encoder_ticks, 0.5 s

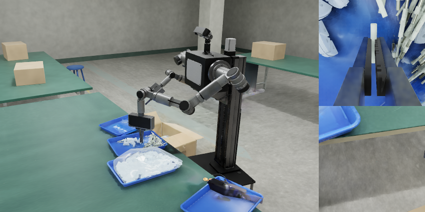R joints 65 -69 -68 -137 28 66 1, 312 -409 111, 77 -1 -64, 0 -100 2, 92. L joints -139 -104 143 -55 -31 97 83, 499 129 44, 1 0 -100, -71 70 0, 3. Camera 942 1677 864, -32 -88 -34, -94 34 0
2787,1260,1271,488,2368,2793,2061,92,462,865,3676,1420,1697,3149,2995,3

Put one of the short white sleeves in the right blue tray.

2787,1260,1271,488,2368,2793,2061,92,499,815,3706,1293,1726,3165,2883,0
